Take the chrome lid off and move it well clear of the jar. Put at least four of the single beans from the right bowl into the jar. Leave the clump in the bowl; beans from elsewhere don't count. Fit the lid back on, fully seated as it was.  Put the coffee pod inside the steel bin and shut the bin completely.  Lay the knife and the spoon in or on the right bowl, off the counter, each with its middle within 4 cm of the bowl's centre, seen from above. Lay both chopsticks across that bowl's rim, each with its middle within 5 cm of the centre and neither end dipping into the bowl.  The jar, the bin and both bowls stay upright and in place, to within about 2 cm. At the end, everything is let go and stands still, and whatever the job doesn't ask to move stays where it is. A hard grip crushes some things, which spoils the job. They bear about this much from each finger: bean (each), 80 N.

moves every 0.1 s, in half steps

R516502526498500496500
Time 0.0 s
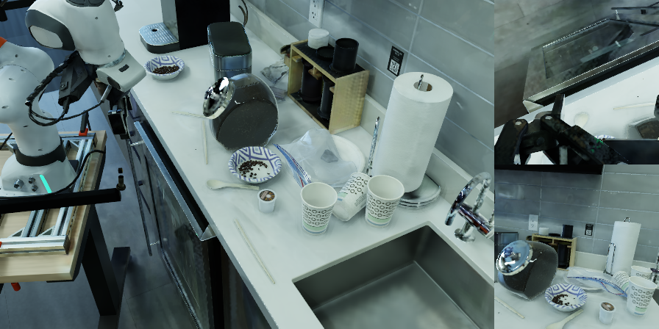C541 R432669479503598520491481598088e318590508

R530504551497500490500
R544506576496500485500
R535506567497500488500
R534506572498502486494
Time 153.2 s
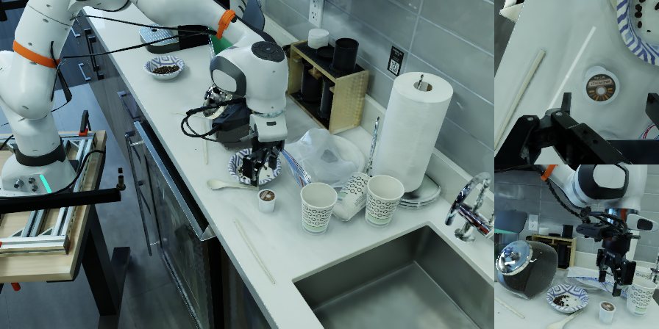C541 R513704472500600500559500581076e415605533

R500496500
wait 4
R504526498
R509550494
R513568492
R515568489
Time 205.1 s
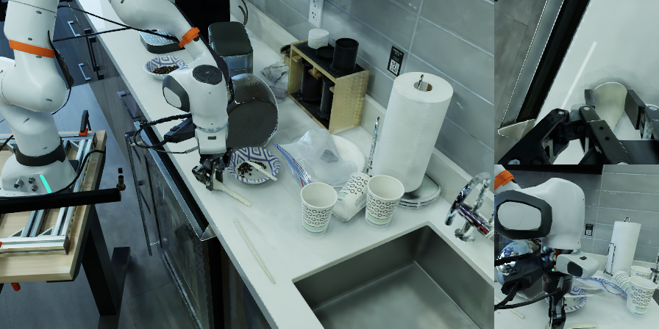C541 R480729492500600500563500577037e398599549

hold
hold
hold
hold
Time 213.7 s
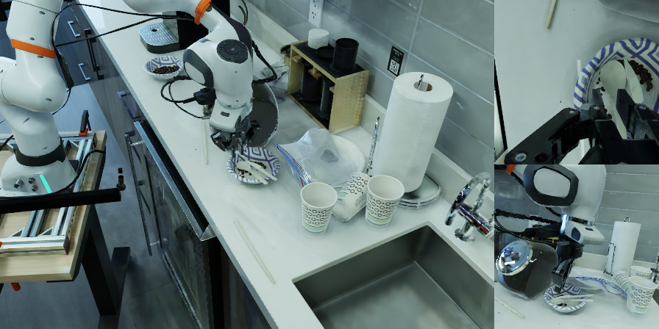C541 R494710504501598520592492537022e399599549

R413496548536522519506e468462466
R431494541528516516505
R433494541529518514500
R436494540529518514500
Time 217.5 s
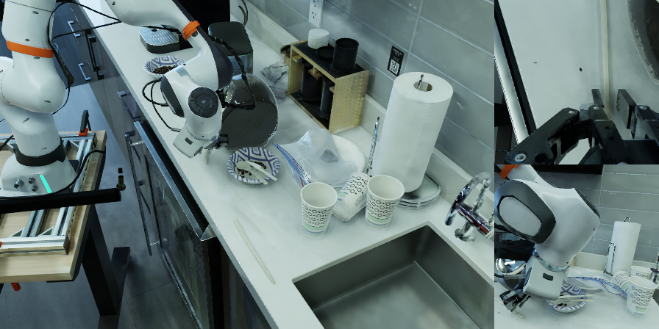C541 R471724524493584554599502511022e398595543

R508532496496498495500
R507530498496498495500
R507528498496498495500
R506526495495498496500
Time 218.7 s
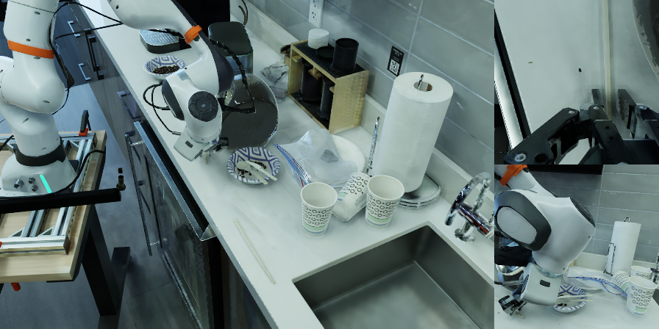C541 R472728525493584554599501511022e399597544

R507514490
R505510494
R502506497
R502506497
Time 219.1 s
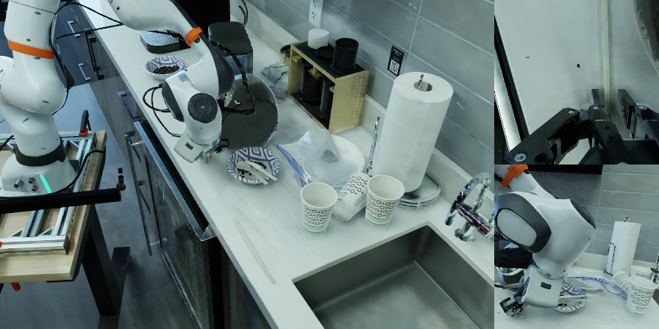C541 R472728524494584553599500511022e400597544

R501506498
R501504498497498500492
R501502498497498500492
R501500498497498500480
R500498497497498500486
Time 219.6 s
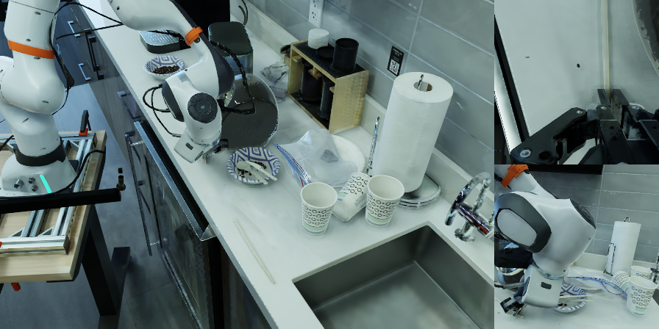C541 R472728524494584553599499511008e400597544

R500498497497500500489
hold
hold
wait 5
R502466470
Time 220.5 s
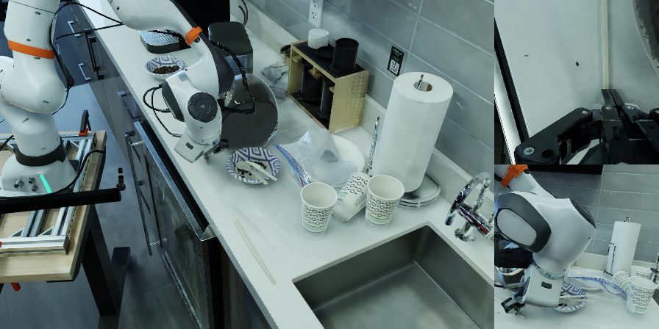C541 R473728524495585553599499511004e400597544

R504436441
R505432429
R505436442505500504497
R503450462509500504497
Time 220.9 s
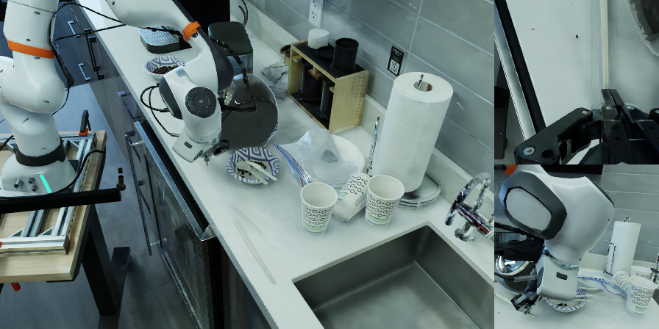C541 R474722513496587549599498511004e399596542

R500462476508500506497
R499470482508498506497
R499472487508498506497
R499472487508498506497
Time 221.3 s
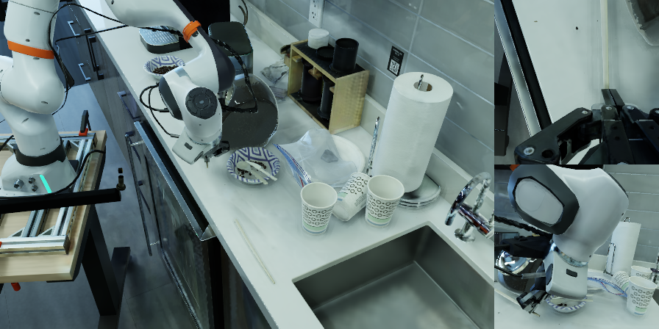C541 R474719509495587550599499511004e400596540

R499474487508498506497
R499474487508500503497
R499474487508500503497
R498478493508498503497e505498489
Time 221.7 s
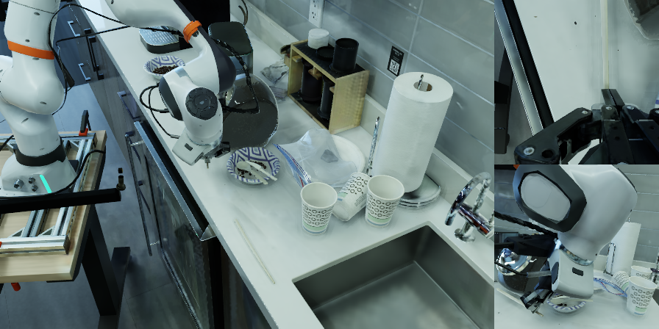C541 R475718507496587550599499511004e400596540

R496480499506498505497e505498489
R494482501506498505497
R494484501506498505497
R494486501506498505497
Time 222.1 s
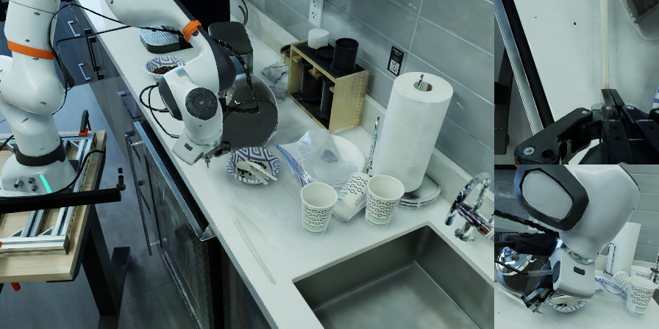C541 R475717506496586550599498511004e400595539

R494486501506498505497
R497488500505498504497
R498492499
R500494500
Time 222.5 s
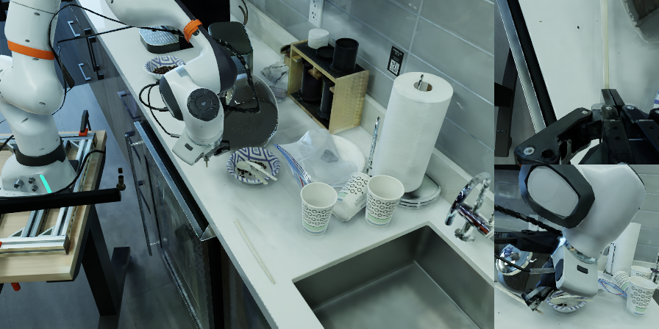C541 R474716506494585552599500512004e401595539

hold
R500500503
R501502506
R499502504
R499502504
R500502503
hold
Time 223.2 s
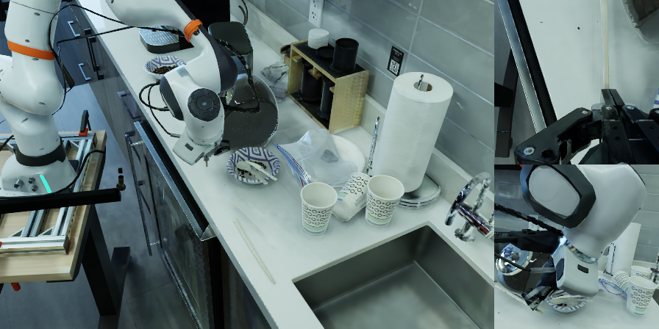C541 R474715506493585552599500512004e401595538

hold
hold
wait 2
R514500473500496497497
R529500447500490497497
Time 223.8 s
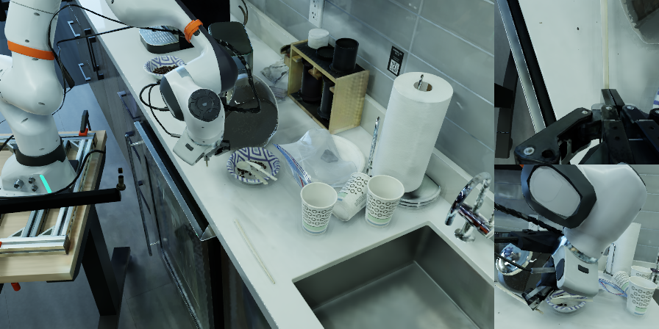C541 R475715506493585552599500512004e402596537

R539500429500486497497
R547500415501480496497
R550504410498476496497
R547510415497474498497
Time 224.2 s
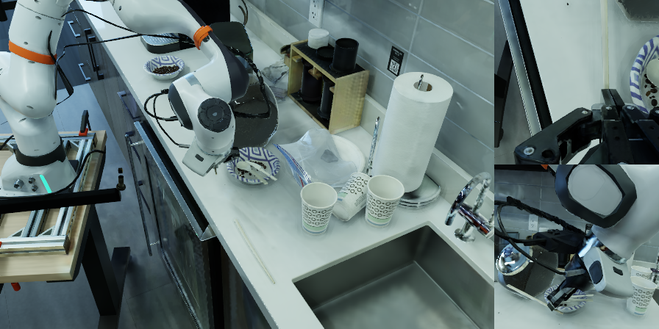C541 R482713494494584553598496517004e409599531

R550514418497470498497
R553518420496466499497e593592488
R551520423496466499497e591598490
R562520429494470501497
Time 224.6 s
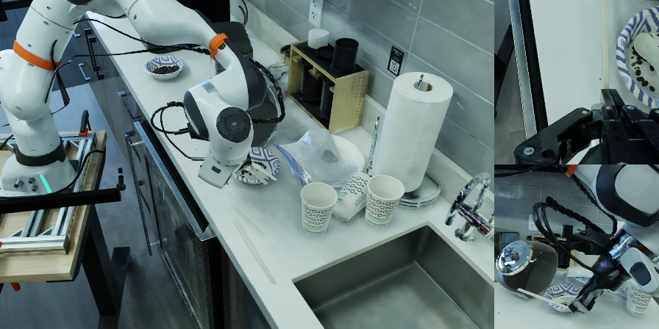C541 R488712484491585552596494527004e417605526

R576522439496476505497
R579520453499482504497
R575518488501488506497e569604491
R564516517501492506497e556594511
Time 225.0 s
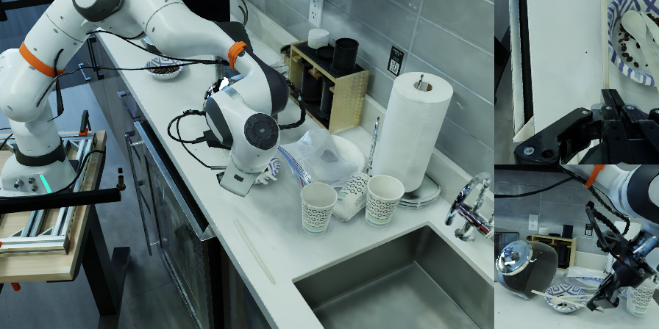C541 R497712476486585551594495534004e426615521

R556516538500494507497
R547516544496494509497
R538514540497494508497
R526518529498496506497e526560529
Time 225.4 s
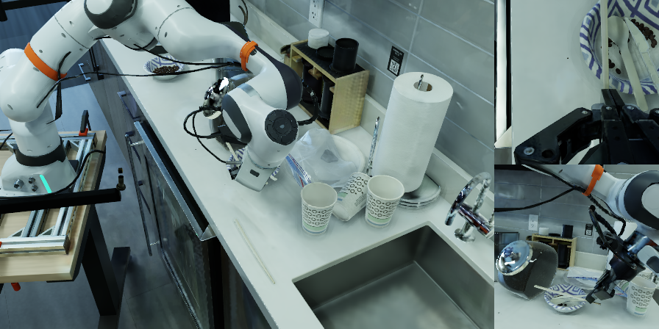C541 R503712481482584551593498536004e430621522

R519524519e524558528
R513532509
R510538507
R509536511
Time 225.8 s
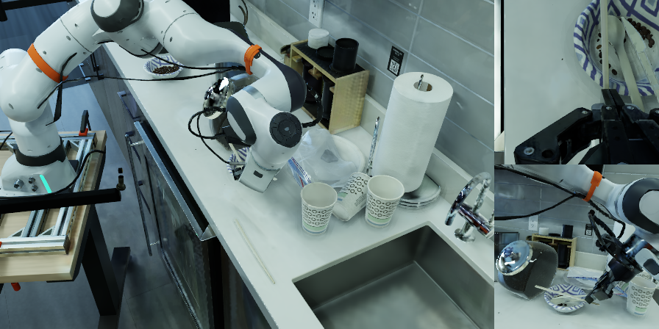C541 R505714483481584551594499535004e432626524

R509532511e517552527
R509526511e516550529
R509522509
R507520507497494498497
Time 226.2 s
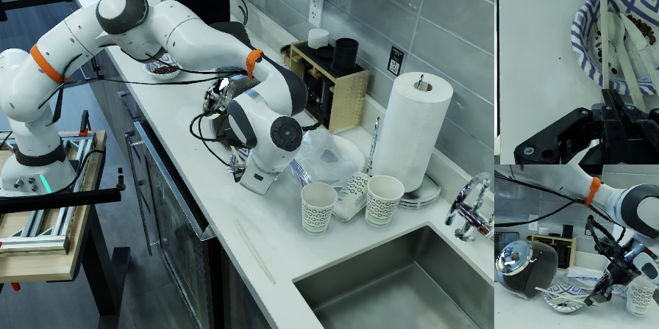C541 R505717483481584551594500534004e433629525

R506516509497494498497
R506512509498494499497
R506510509500494497497
R504510508500494497497
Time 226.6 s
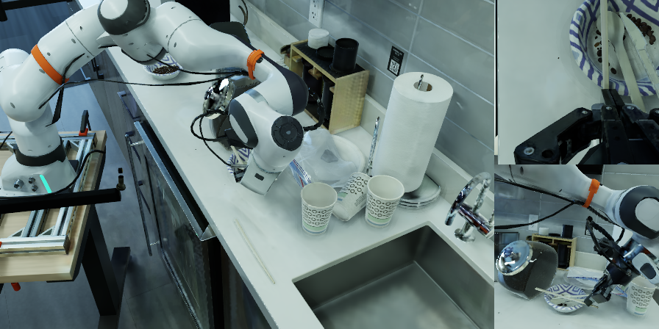C541 R506717484481584551594500535004e433631526

R504510505500494497497
R500510503
R499508502
R500502500
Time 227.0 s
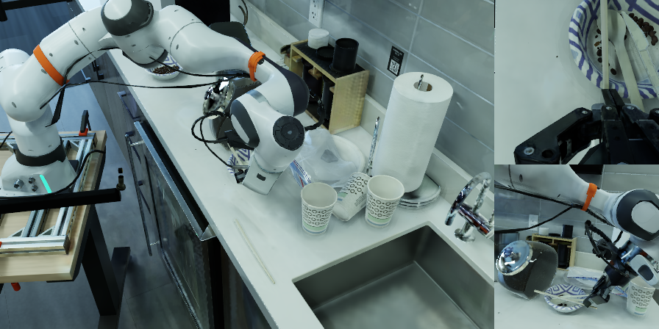C541 R506719485480584550593500537004e434633528

hold
R501494498
R500494500
R500496500
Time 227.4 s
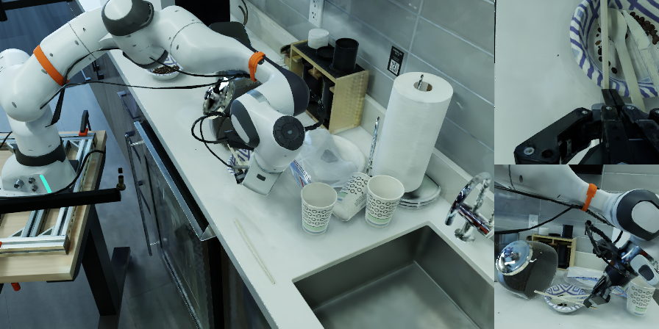C541 R506718484480585550593500537004e434633528

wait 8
R502498504
R502498504
hold
hold
hold
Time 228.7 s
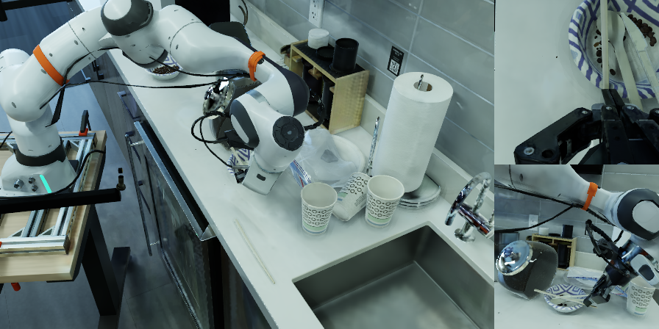C541 R506718485481584551593499537004e434633527

hold
hold
R498502499499500502514
R498502499499500502510
R499462492497500500509
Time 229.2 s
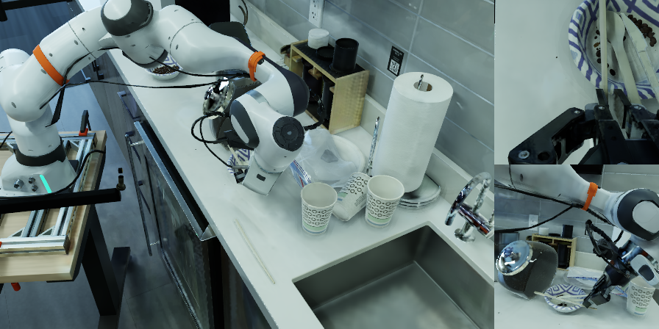C541 R506718485481584551593499537014e434633527

R499422482
R495420452490500497507e496488495
R491434424482498497508e501498496
R487462412478498496505
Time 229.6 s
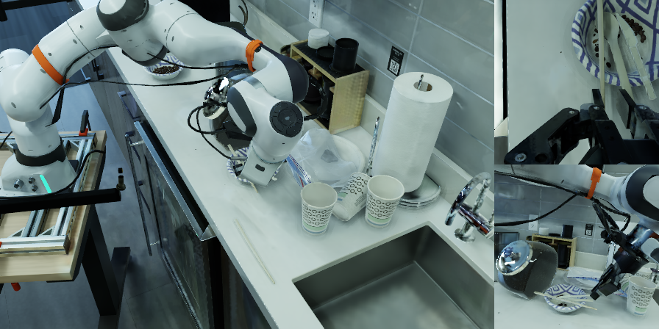C541 R507709480484586549593497536022e433630526

R484490407476494495507
R483506401475492497507
R484516397472492497507
R484518392470492498507
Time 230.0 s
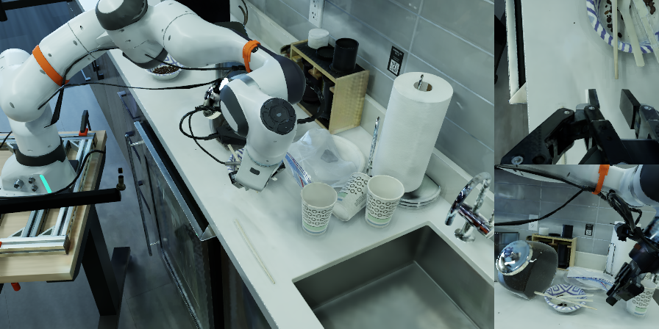C541 R506706467487590542593496536029e433630524

R486516391468492496507
R486514396470490498505
R488512422476492500500e514540505
R488510432478492499507e512538507
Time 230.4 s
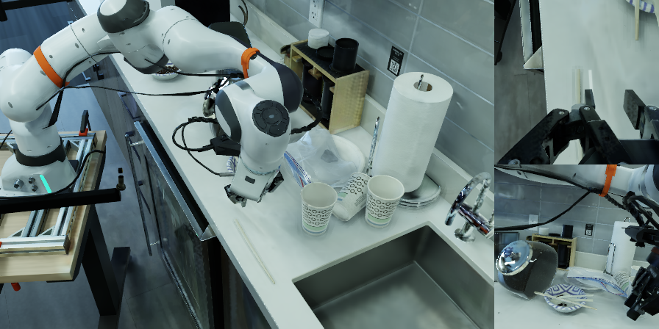C541 R504706453490594532593497537037e435632521

R492510440478492499507
R498510444480492498505
R501510451482494497500
R500510456484494498500
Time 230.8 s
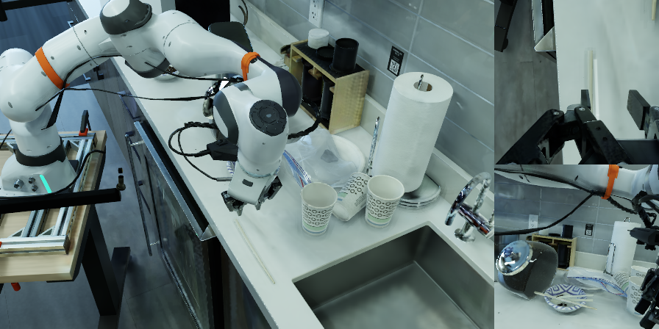C541 R503707447490596527592499539043e435634521

R502508460485494497500
R503508462487494498500
R503508465487494498500
R503506465487496498500
